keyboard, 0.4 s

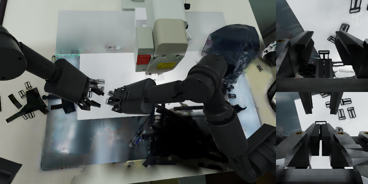R -43 546 125, -53 84 11, 21 0 98, 3. L -98 560 137, 41 91 -9, 21 0 98, 34. Camera 640, 9 95 29, 100 -9 0

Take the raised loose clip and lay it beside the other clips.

R> d1 f1 s1 x3 L> d6 f1 s1 z2
